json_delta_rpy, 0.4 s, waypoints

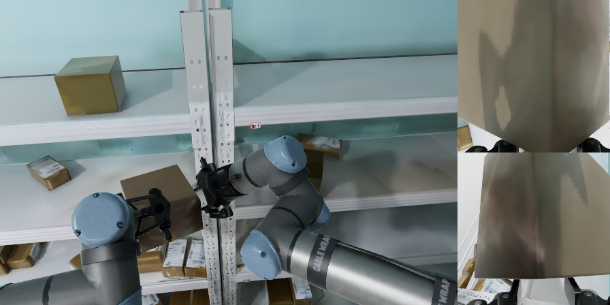R 393 103 165, 31 66 -68, 67 36 65, 48. L 302 257 162, 62 22 -75, -66 -36 -65, 47. Camera -181 -5 696, 83 4 -55, 3 -100 -2

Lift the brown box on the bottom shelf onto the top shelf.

{"right": {"position": {"x": -20.1, "y": -24.0, "z": 14.3}, "rotation": {"roll": 0.3, "pitch": 0.2, "yaw": 0.8}, "grip": 0.54}, "left": {"position": {"x": -17.2, "y": -31.1, "z": 15.9}, "rotation": {"roll": -0.5, "pitch": -0.1, "yaw": 0.5}, "grip": 0.53}}
